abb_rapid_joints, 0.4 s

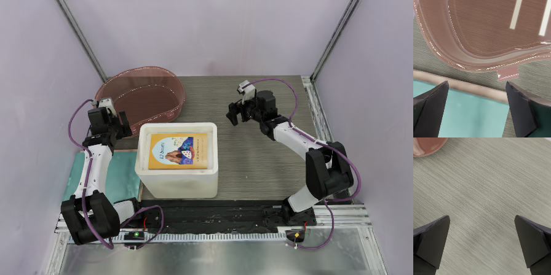R joints 19 89 56 8 -17 -7, 417 -112 163, 72 56 -40, 61 -79 -1, 89. L joints 13 66 49 -22 -2 -1, 325 383 161, 75 19 -63, 25 -97 0, 72. Camera -172 7 948, 50 1 -87, -1 -100 -2
T_ROB_R: MoveAbsJ [19.3,89.2,56.2,8.1,-16.6,-7.5], vmax, fine, tool0;
T_ROB_R: g_MoveTo 88.9;
T_ROB_L: MoveAbsJ [12.8,66.1,49.3,-22.0,-1.5,-1.2], vmax, fine, tool0;
T_ROB_L: g_MoveTo 71.9;

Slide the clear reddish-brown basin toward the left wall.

T_ROB_R: MoveAbsJ [19.2,89.5,56.3,8.7,-17.0,-7.7], vmax, fine, tool0;
T_ROB_R: g_MoveTo 89.0;
T_ROB_L: g_MoveTo 70.8;
